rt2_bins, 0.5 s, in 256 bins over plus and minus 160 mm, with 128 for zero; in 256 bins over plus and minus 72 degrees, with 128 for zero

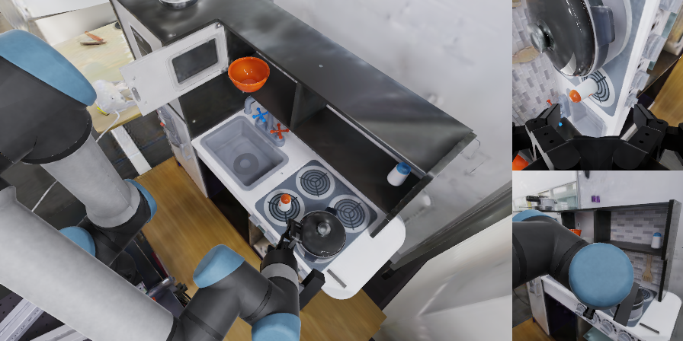R 388 -264 603, 61 50 -62, -71 -2 -71, 84. Camera 176 -404 1313, 35 38 -85, 74 -68 0

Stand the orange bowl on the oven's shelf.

0 168 202 193 151 148 116 1
